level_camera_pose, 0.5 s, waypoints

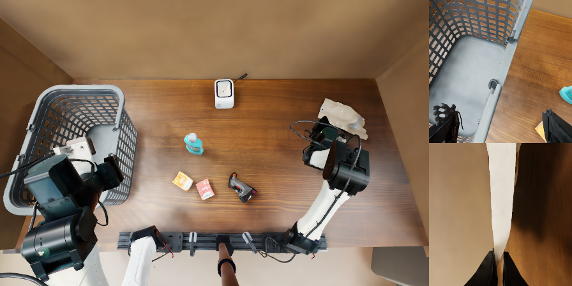R 501 841 441, 46 24 85, -11 97 -21, 5. L -299 520 144, -24 69 68, 94 0 33, 72. Camera 885, 0 93 36, 100 0 0
R625710360546524585489597479005 L425630286476569568594500533072

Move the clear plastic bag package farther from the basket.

R628712359550525583487597479004
